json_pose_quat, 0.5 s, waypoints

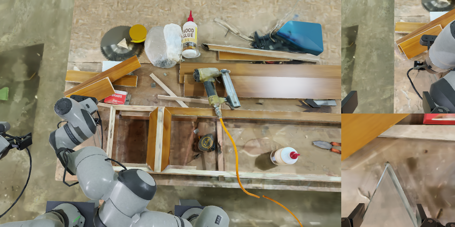R 460 227 26, 1 0 -100, -11 -99 0, 72. L 349 364 394, 47 1 -88, -1 -100 -1, 88. Camera 244 -185 1323, 21 1 -98, 3 -100 0
{"right": {"position": [0.460, 0.227, 0.026], "rotation": [0.001, 0.999, -0.054, 0.003], "gripper": 0.072}, "left": {"position": [0.349, 0.364, 0.394], "rotation": [0.005, -0.970, 0.006, -0.242], "gripper": 0.088}}

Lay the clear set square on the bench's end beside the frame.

{"right": {"position": [0.459, 0.223, 0.010], "rotation": [-0.001, 0.999, -0.054, 0.000], "gripper": 0.032}}
